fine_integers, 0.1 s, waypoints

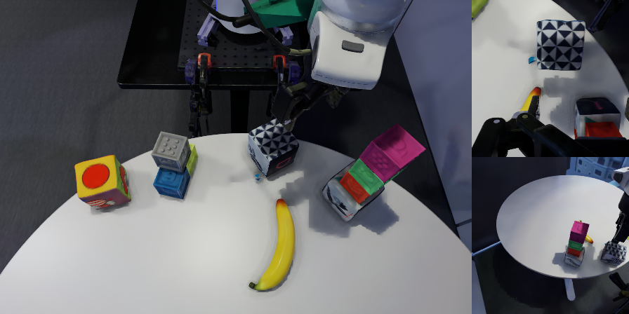R 386 95 202, -1 -4 -100, -53 85 -3, 88. Camera 673 -19 615, -45 -1 -89, -2 100 0
38610,9542,20238,8626,-30002,547,8829

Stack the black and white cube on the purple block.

38094,8022,17824,9560,-29912,34,8840
